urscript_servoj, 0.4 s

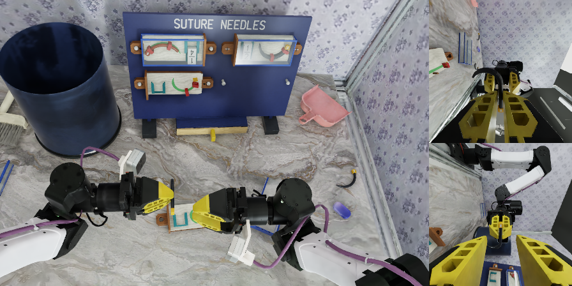R joints 22 84 25 59 -69 -91, 223 -45 199, -2 100 -1, -1 1 100, 44. L joints -27 92 32 61 62 -91, 257 17 197, 3 -100 -1, 2 0 100, 6. Camera -1 2 841, 51 -11 -85, -4 -99 11
servoj([0.3867, 1.4601, 0.4357, 1.0310, -1.2067, -1.5816]) # right
rq_move(135) # right
servoj([-0.4742, 1.6142, 0.5615, 1.0596, 1.0907, -1.5932]) # left
rq_move(238) # left

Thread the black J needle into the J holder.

servoj([0.3917, 1.4567, 0.4407, 1.0233, -1.1945, -1.5819]) # right
rq_move(136) # right
servoj([-0.4749, 1.6142, 0.5641, 1.0673, 1.0914, -1.5993]) # left
rq_move(255) # left
